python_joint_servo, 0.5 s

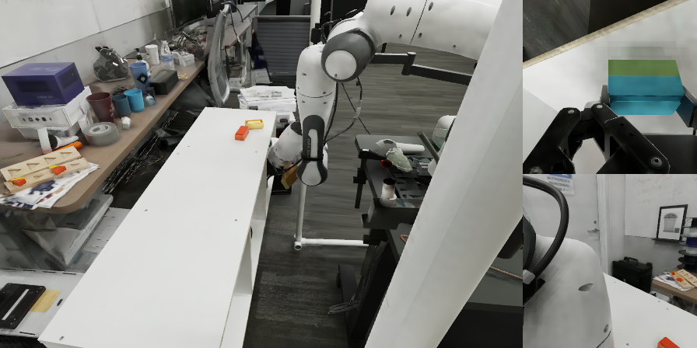R joints -16 85 -13 -96 -14 210 26, 545 -258 -250, 42 -20 -89, 45 89 1, 64. Camera 417 652 497, 11 -79 -60, -99 -14 0
arm.servo_j([-0.279, 1.488, -0.232, -1.668, -0.247, 3.664, 0.462])
arm.gripper.move(0.064)

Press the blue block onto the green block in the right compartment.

arm.servo_j([-0.361, 1.575, -0.171, -1.502, -0.309, 3.673, 0.331])
arm.gripper.move(0.024)
